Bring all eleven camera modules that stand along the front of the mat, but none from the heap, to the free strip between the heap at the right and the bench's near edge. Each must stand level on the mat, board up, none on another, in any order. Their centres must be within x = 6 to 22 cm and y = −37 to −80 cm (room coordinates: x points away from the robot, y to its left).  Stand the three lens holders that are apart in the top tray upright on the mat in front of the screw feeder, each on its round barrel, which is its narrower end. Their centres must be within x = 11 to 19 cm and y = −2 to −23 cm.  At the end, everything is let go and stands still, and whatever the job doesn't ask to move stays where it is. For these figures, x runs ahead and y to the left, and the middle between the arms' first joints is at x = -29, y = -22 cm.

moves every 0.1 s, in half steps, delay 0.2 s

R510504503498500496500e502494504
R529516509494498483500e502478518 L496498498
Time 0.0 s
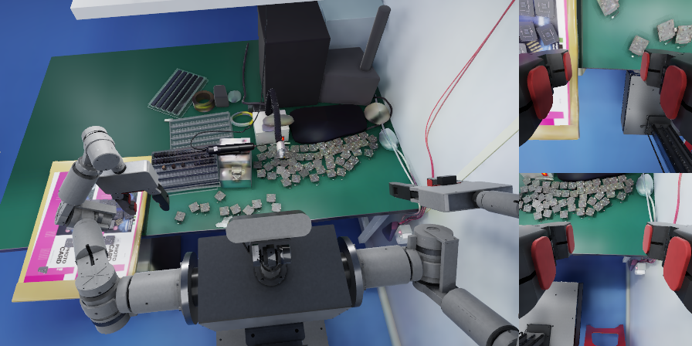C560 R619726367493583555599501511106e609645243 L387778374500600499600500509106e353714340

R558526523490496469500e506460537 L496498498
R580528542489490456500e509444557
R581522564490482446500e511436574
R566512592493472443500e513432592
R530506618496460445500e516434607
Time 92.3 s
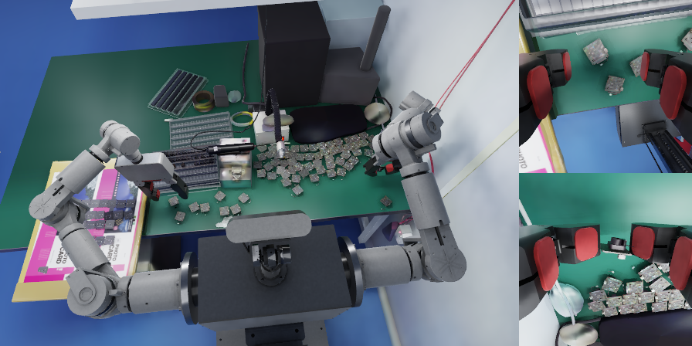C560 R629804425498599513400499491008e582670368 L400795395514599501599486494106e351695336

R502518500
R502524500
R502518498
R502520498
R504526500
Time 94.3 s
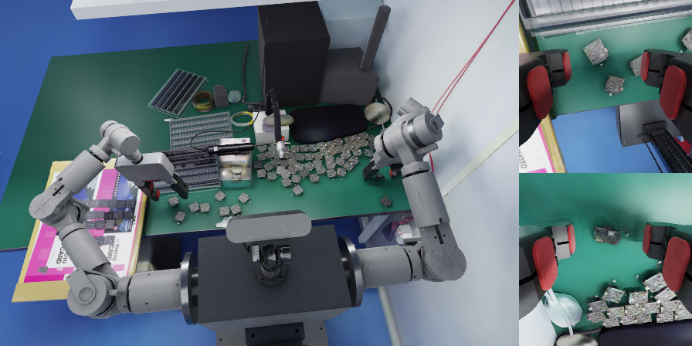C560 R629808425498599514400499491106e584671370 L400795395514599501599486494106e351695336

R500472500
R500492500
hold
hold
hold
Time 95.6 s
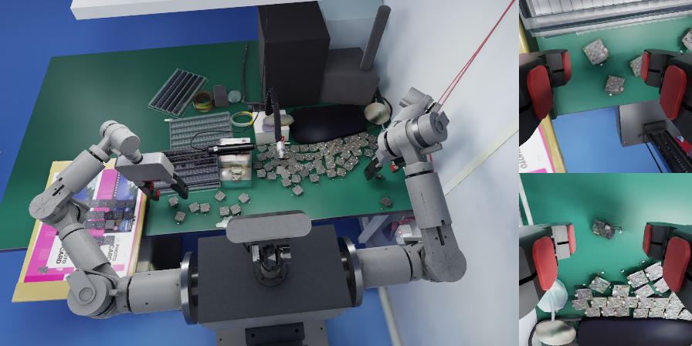C560 R627802424496600508407499463106e586669369 L400795395514599501599486494106e351695336

R496498483490432499500e521514511
R500498482488432499500e523516511
R504496482488432501500e525516511
R508494481490436501500e523516509
R512492481492440501500e517512506
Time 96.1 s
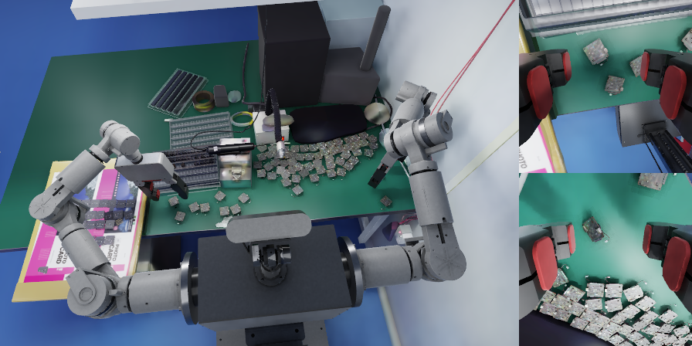C560 R626801421495600495447493415106e592673372 L400795395514599501599486494106e351695336

R512492485492448501500e519512506
R512492487492458501500e517512506
R509494491494470501500e512510503
R505498495498482502500e506504503
R502500498500492500500e500500500
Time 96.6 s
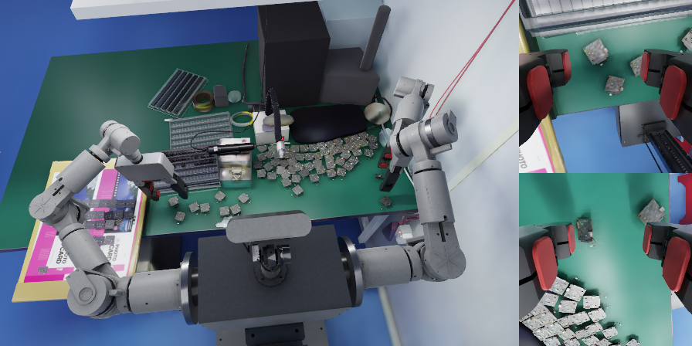C560 R629799417498599487488487402106e596676374 L400795395514599501599486494106e351695336

hold
hold
hold
hold
R500512502
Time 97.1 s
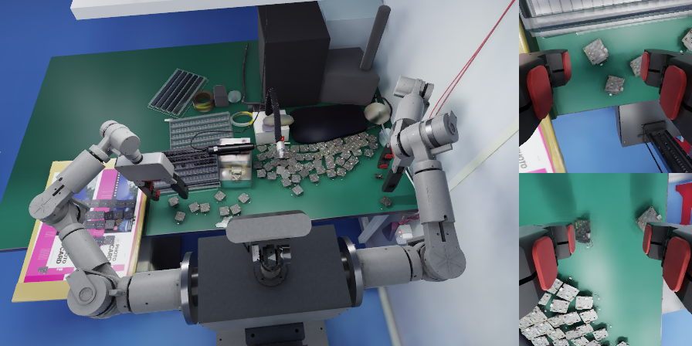C560 R629799417499599486492486401106e597677374 L400795395514599501599486494106e351695336

R500524502
R500518500
R500514500
R500516500
R500518500
R500518500
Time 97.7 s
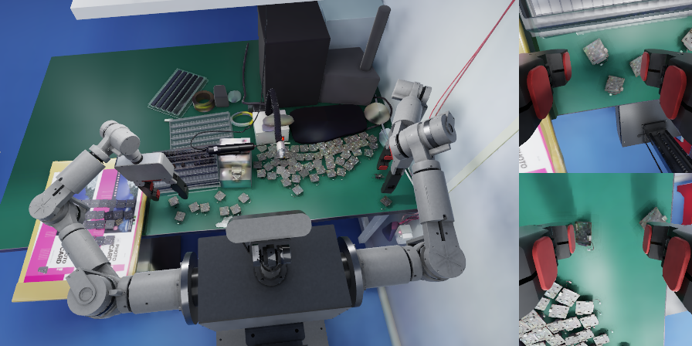C560 R630803417499599486492486401106e597678374 L400795395514599501599486494106e351695336

R500514500
R500508500
R497504490
R498500480
R499500476
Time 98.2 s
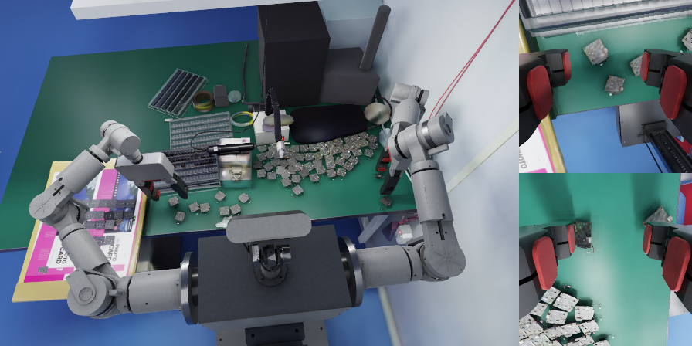C560 R630807415499599486492486401106e595679374 L400795395514599501599486494106e351695336

R499500478
R497500477
R497500477
R497500477
R499500478
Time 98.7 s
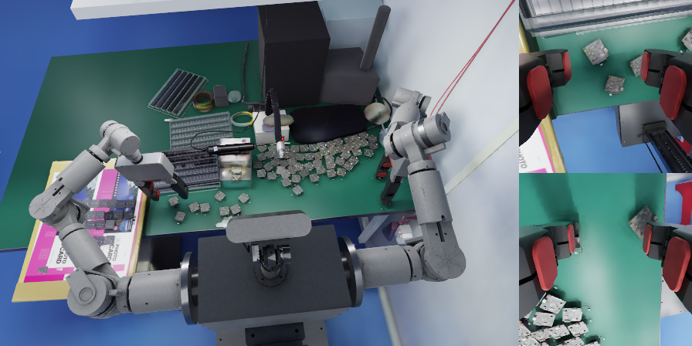C560 R629807409499599486492486401106e591675373 L400795395514599501599486494106e351695336

R499478490
R500454502
R500446514
R501444522
R502468514
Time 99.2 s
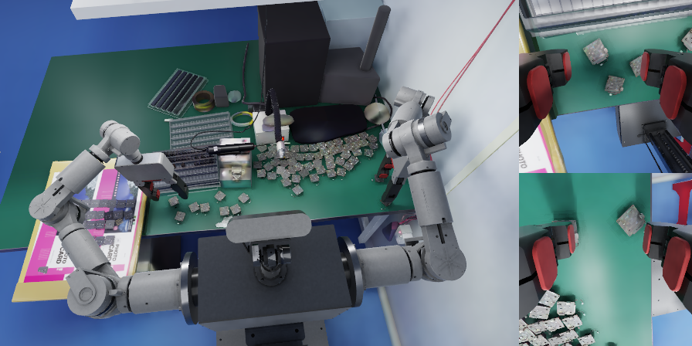C560 R628800408499599486492486401106e590671371 L400795395514599501599486494106e351695336

R502492504
hold
hold
hold
R467516474493508509500e507508505
